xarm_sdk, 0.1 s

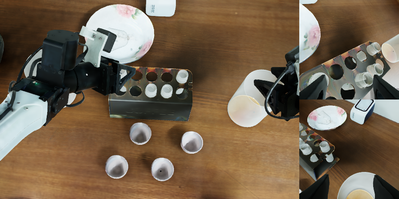R 319 -272 229, 67 55 -50, 61 -79 -4, 48. L 368 40 161, 47 -71 -52, -54 -70 47, 51. Camera 4 3 856, 38 -4 -92, 1 -100 4
right.set_servo_cartesian([319.4, -272.2, 229.1, -175.0, -60.0, 33.5])
right.set_gripper_position(416)
left.set_servo_cartesian([368.2, 40.1, 160.7, 138.4, -45.5, -5.4])
left.set_gripper_position(440)

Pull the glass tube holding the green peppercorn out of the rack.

right.set_servo_cartesian([319.4, -272.1, 229.1, -175.0, -60.0, 33.5])
right.set_gripper_position(422)
left.set_servo_cartesian([336.6, 13.6, 146.0, 164.9, -63.9, -46.3])
left.set_gripper_position(396)
